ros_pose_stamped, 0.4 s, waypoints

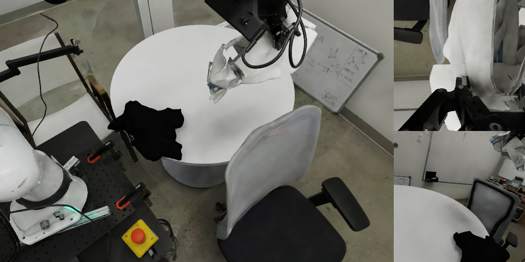R 602 -187 552, 35 -3 -94, 14 99 2, 44. Camera 155 -453 937, 34 41 -85, 76 -65 0
pose: {position: {x: 0.6020, y: -0.1871, z: 0.5517}, orientation: {x: 0.070, y: 0.981, z: -0.003, w: 0.179}}
gripper: {position: 0.0443}

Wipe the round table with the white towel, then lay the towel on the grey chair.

pose: {position: {x: 0.5472, y: -0.3308, z: 0.5624}, orientation: {x: 0.109, y: 0.968, z: -0.032, w: 0.221}}
gripper: {position: 0.0069}
